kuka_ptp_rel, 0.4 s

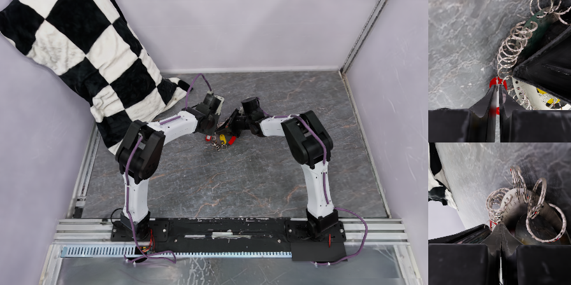R joints 26 128 74 12 -30 66, 410 28 15, 35 74 -57, -26 -51 -82, 0. L joints -33 116 79 -22 -9 -10, 399 65 31, 51 -17 -84, -35 -93 -3, 2. Camera -167 14 956, 48 3 -88, 1 -100 -3

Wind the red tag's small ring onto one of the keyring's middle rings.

R: PTP_REL {A1 0.08, A2 0.07, A3 0.13, A4 -0.03, A5 0.05, A6 0.06}
L: PTP_REL {A1 0.77, A2 10.73, A3 20.00, A4 -21.01, A5 2.65, A6 0.26}
L: GRIP(0.0)
